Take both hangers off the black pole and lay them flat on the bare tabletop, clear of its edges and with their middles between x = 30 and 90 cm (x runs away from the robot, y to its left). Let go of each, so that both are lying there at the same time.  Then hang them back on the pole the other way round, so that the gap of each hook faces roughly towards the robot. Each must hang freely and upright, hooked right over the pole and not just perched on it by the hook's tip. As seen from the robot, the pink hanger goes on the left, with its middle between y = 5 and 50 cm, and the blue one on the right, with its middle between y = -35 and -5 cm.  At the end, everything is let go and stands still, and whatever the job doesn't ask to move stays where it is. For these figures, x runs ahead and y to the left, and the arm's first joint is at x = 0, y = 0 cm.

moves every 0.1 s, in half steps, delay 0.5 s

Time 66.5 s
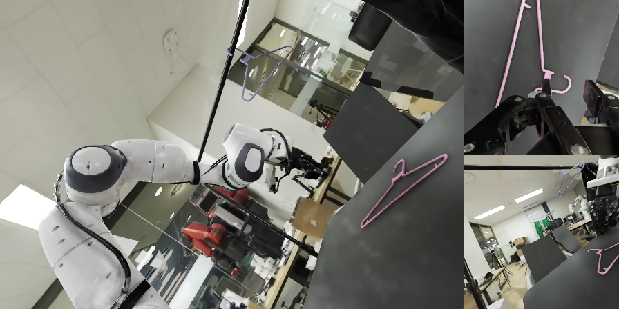C490 R592539465527590534566457562040e488420398

R486572541473520512500
R486572545473520512500
R488570541475518512500
R491566535477518512500
R493556530481514508500
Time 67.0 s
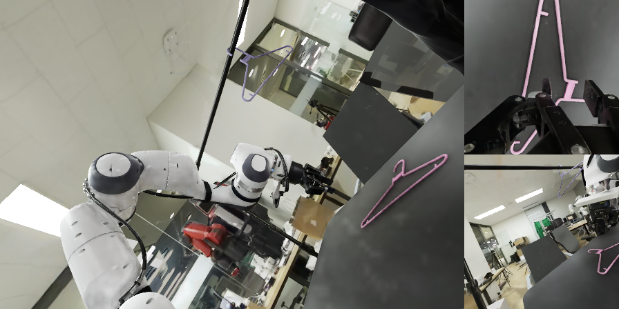C490 R587552473523596513576473559040e490426411

R496548522483512507500
R497540516485510507500
R495534514487510507500
R495528512492508505500
R495526510492506505500
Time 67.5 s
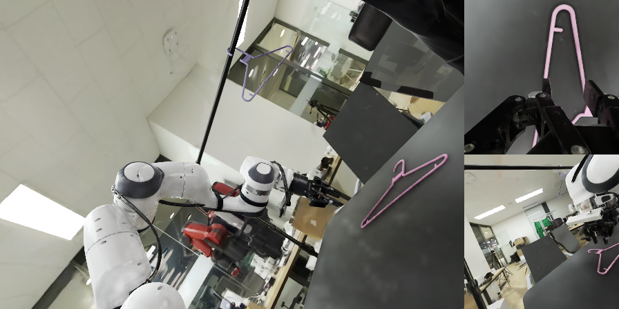C490 R583563482516599495584489553040e493435424

R493524507492506505500
R492524505492506505500
R491524507493506505500
R492520503496504504500
R492516499
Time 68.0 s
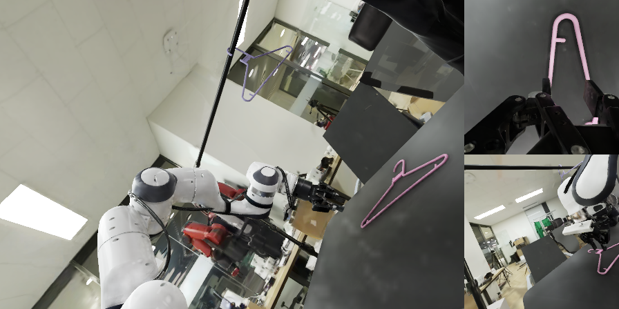C490 R583569486513598486587496549040e495442431

R492512495
R493508493
R493506493
R491506493
R490506495
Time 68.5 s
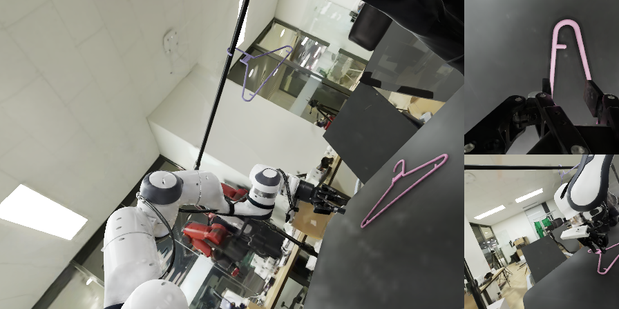C490 R583572488511598482588499547040e496446433

R492506497
R494504497
R494502499
R496500500
R496500500
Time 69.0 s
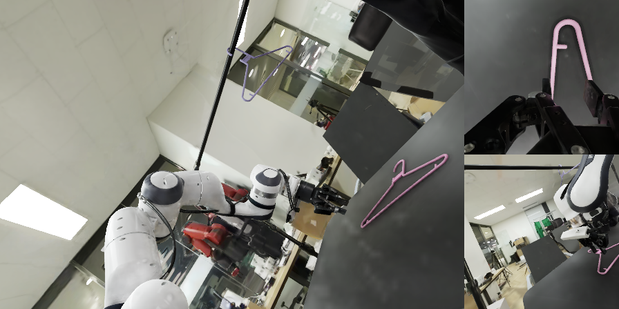C490 R583572488510598482588499547040e496447434

R496500500
R496500500
hold
hold
hold
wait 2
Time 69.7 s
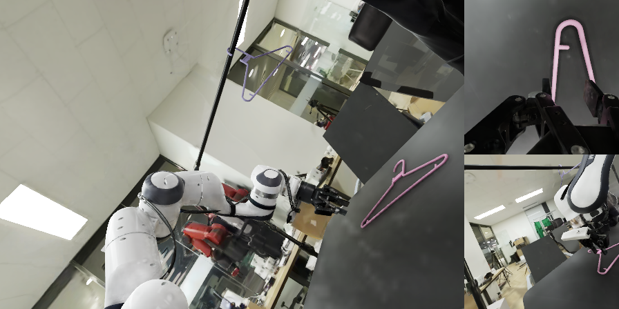C490 R582573487510598481589500546040e496447434

hold
hold
R501526494
R505554488
R507554491
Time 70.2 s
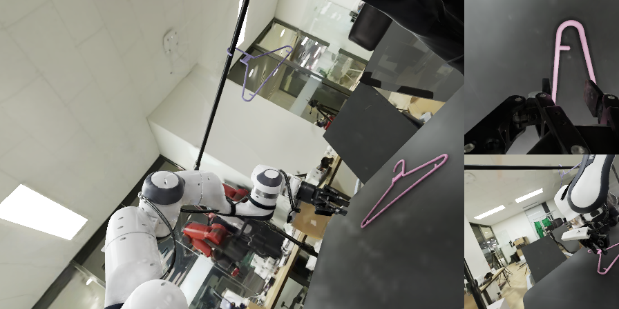C490 R582573487509598482589500546040e497447434

R513566491
R514566495
R516562497
R516554499
R518546502
R520538504
R520532506
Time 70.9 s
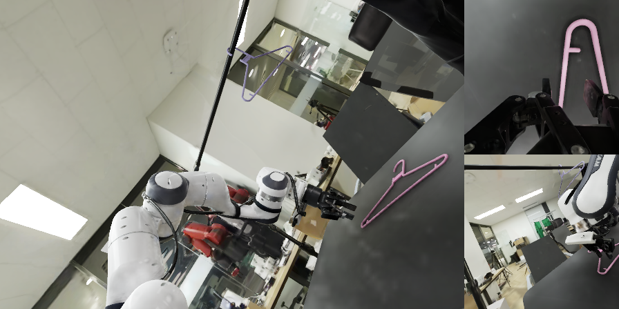C490 R581580485508598481589502546040e498450434

R522530506
R521528508
R521528508
R523528508
R523522510
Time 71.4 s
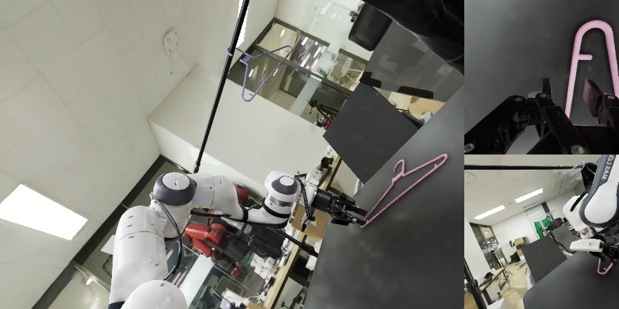C490 R581588483508598481589502546040e500454435

R523518510
R523514512
R523510512
R523510512
R521510512
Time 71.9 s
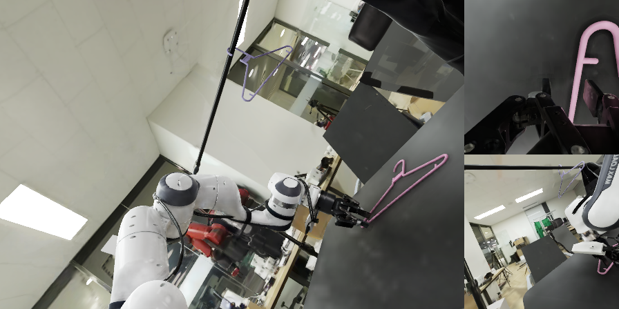C490 R581591482508598481589502546040e501455436

R519510508
R514510505
R510506501
R504502500
hold
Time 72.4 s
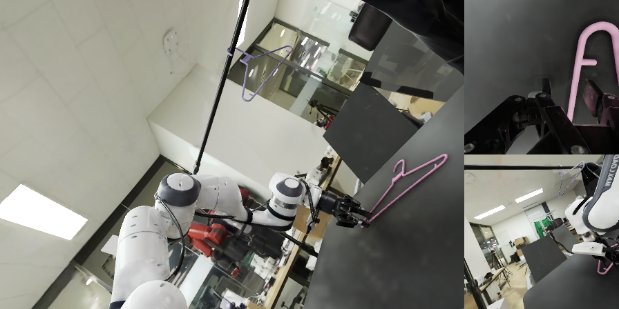C490 R582592482508598481589501546040e501456436

R496498500
R496498500
R496498500
R496498500
R496498500
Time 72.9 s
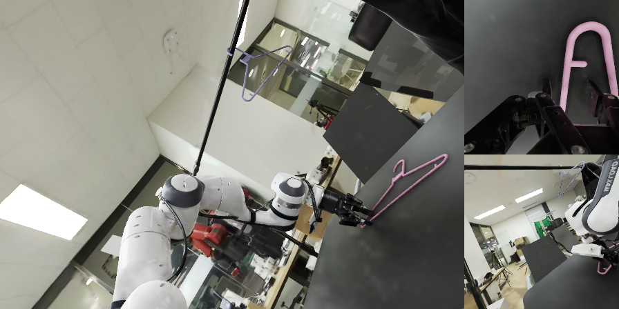C490 R584594483510598482589500546040e502459436

R496498500
R496498500
R496498498
R496498498
R496498498
R496498498500500502460
R496498498500500502460
R496498498500500502464
R496500498500500502473
R496500498500500502484
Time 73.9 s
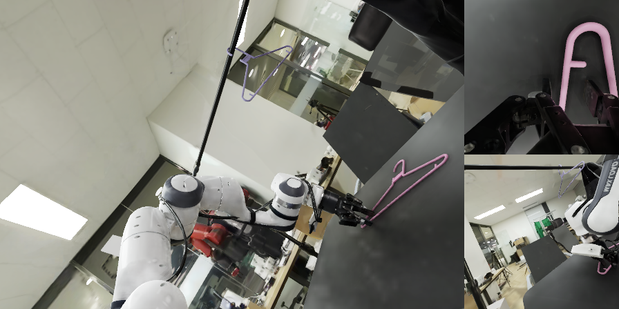C490 R584594483510598482589500546040e502459437

R496500498500500502493
R496500498500500502494
R496500498498500502494
R496500498
R496500498
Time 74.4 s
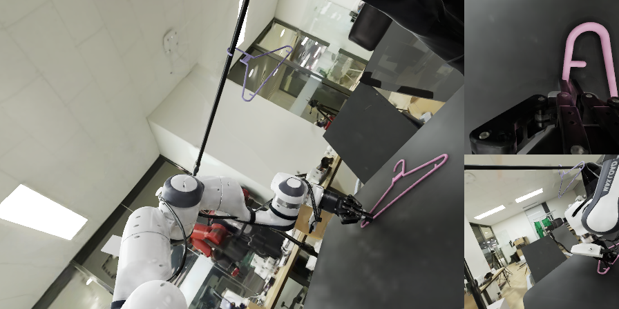C490 R584593484510598482589500546006e502458437

R496500498
hold
hold
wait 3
R502466502
R502432502
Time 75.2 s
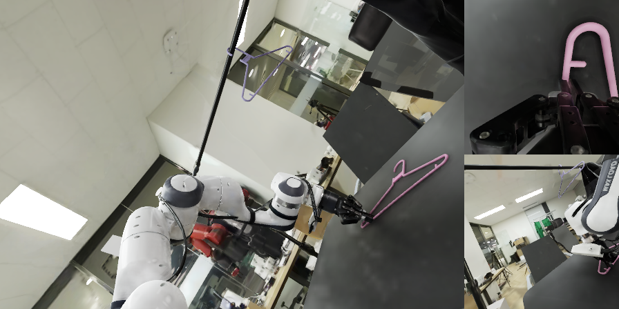C490 R584593483509598481589501546006e502458437

R503390512508494495494
R504356522515490493494
R497352534525484490494
R488364543533478487494
R483384551542474484494
R479402550544472484494
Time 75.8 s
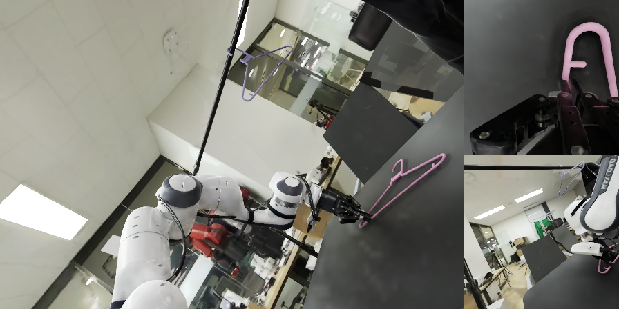C490 R583590483509598481589501546006e501456436

R482410549544470484494
R486410549544470482494
R490408549546470482494
R491404551546470482494
R494402550544472480494
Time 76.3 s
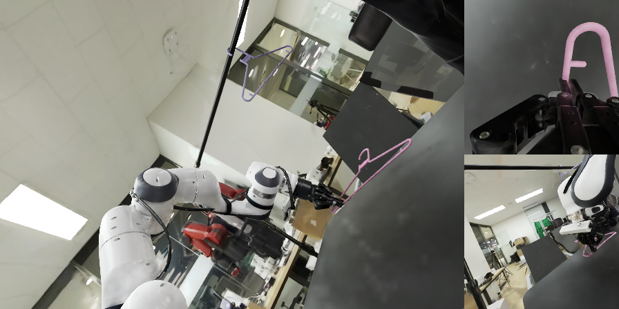C490 R585567493517599498582487555006e495442430

R496400550544472478494
R498400550544472478494
R498400550542472478494
R502400548542474478494
R508402551544476478494
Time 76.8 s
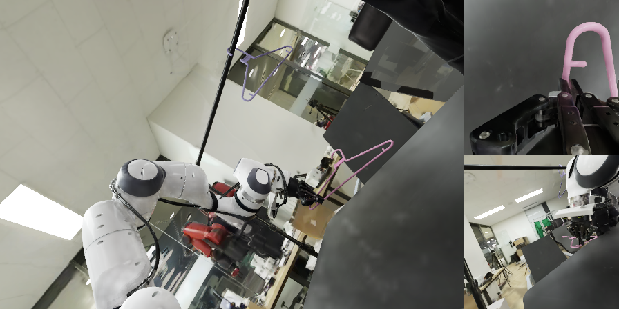C490 R583552505522593529569464563006e494433419

R511404555544476478494
R517408558546476478494
R521408560548478480494
R523404562550478480494
R529400563552478480494
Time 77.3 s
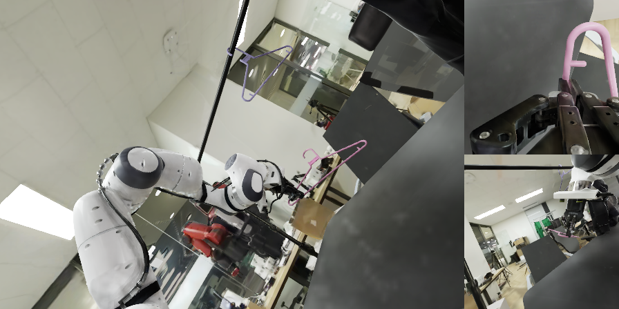C490 R580535516522580556551441563006e499431406

R534394565554480479494
R541390564554480479494
R543390562556482481494
R545390560556482481494
R543390558554480483494
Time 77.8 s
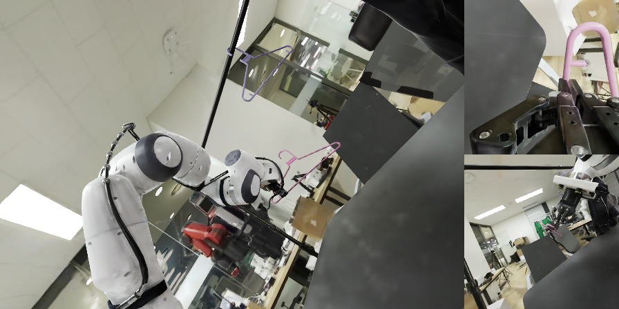C490 R576521527515562577533423555006e510439392

R545392554554480483494
R548392552554480485494
R548384546552482484494
R548376546547484486494
R547370534537492489494
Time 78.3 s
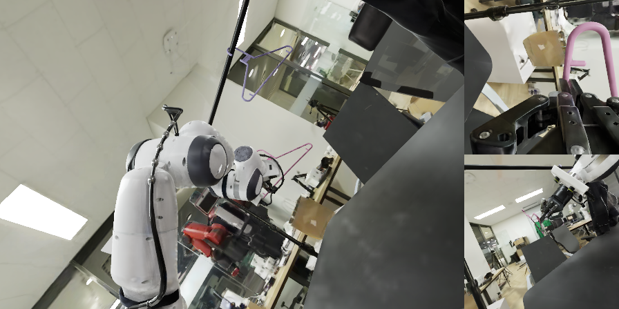C490 R573505540504537593515408536006e522458383

R546364522527498492494
R543364508514504495494
R541362496506508497494
R539362489502510498494
R537364487496510500494
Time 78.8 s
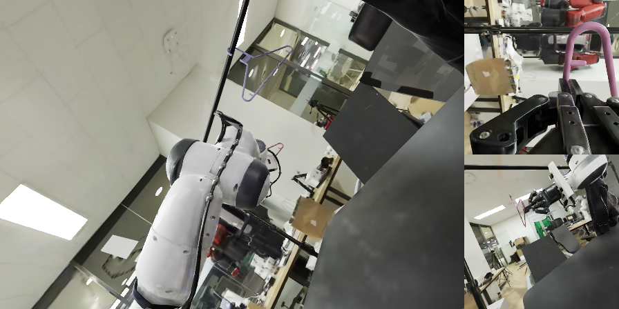C490 R572485551487509599503401510006e528477384

R537368487494510501494
R539374487494510501494
R541410488494512503494
R545444490494512503494
R545472490496512504494
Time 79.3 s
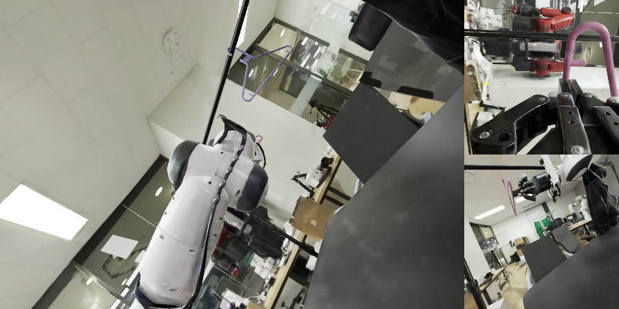C490 R571461554483498599499400498006e528476389

R547488490496512504494
R549494488495512506494
R549492488495512506494
R541492490496510504494
R527492494498508502494
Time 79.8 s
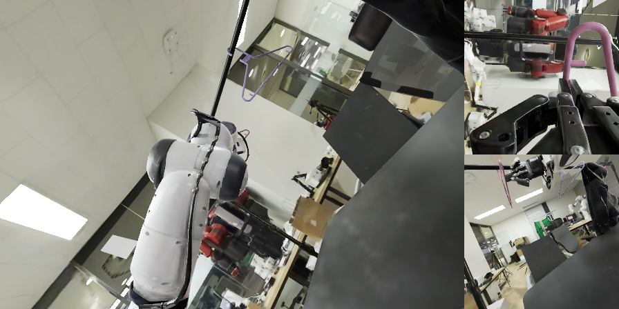C490 R570444554483500599498400499006e525466390

R512494499
hold
hold
R500504502
R500504502
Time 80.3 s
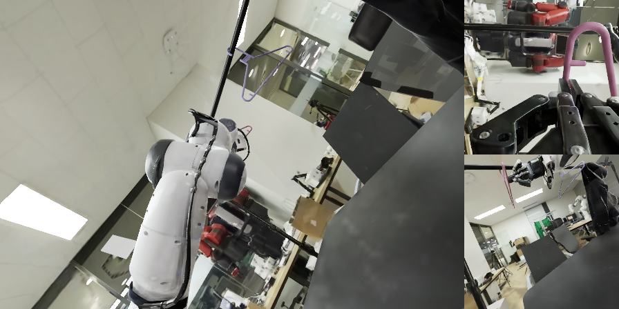C490 R575443552486500599500400500006e525465390

hold
hold
hold
hold
R477498490
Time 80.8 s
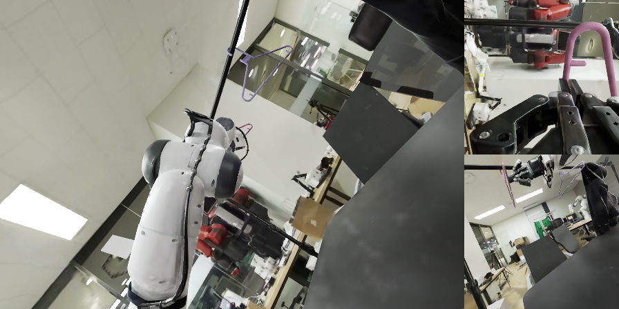C490 R576443552488501599500400501006e524463390

R453496482
R430496474
R415494464
R429496464
R441496465
R449498467
R460494474
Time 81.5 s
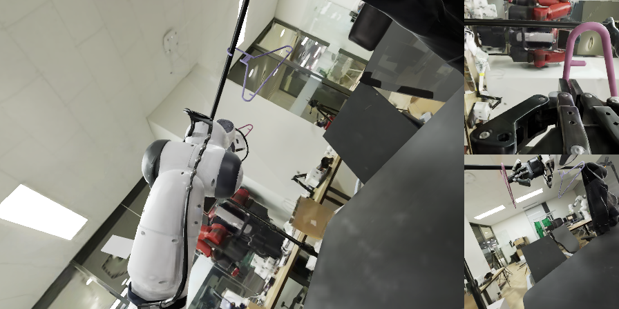C490 R574443553489501599501400501006e524463390

R470492479
R479496482
R487502485
R491510487
R493514487
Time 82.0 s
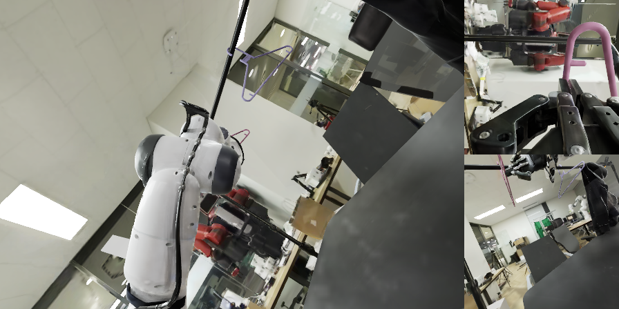C490 R564444549489501599501400501006e524462383

R495516490
R495514490
R495512490
R495512488504498496494
R493514487504498496494
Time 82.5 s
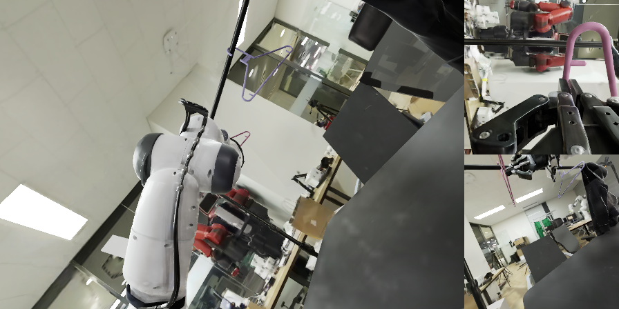C490 R563446549489501599502400502006e524462382

R493510487504498496494
R493506489504498496494
R493502489
R493502489
R493502489
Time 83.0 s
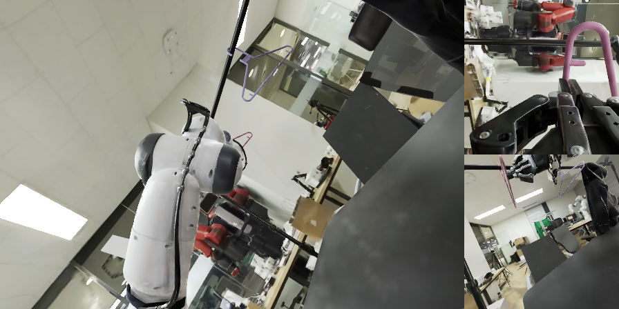C490 R563449549489503599502400503006e524462382

R493502489
R495500490
R495496492
R495494493
R496494496
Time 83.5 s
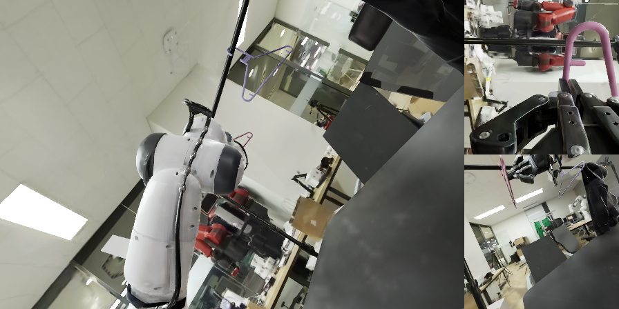C490 R563450549489502599501400503006e524463381

R496494500
R498494500
R498494502
R498494502
R500494502
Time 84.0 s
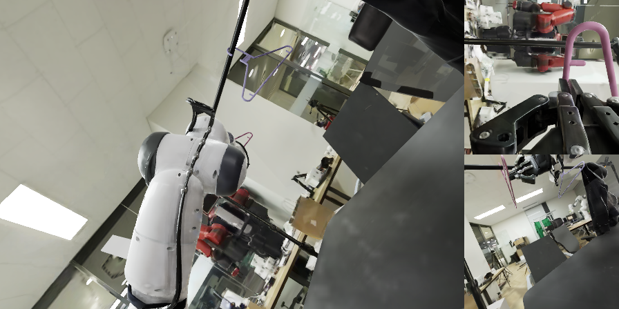C490 R562451547488501599501400501006e525464380

R500496500
hold
hold
hold
hold
R502500500500500498534
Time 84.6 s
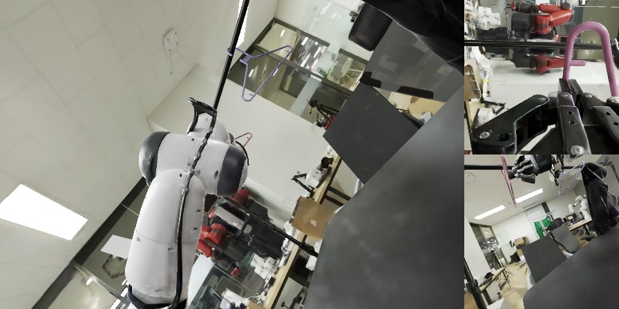C490 R562451547488501599501400501006e525465380

R502500500500500498534
R502500500500500500531
R502500500500500500522
R502502500498500500513
R502502502
R502502502
hold
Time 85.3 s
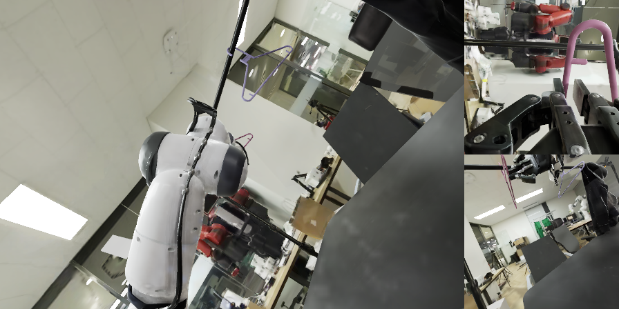C490 R562450547488500599500400500022e525465380

hold
hold
hold
hold
hold
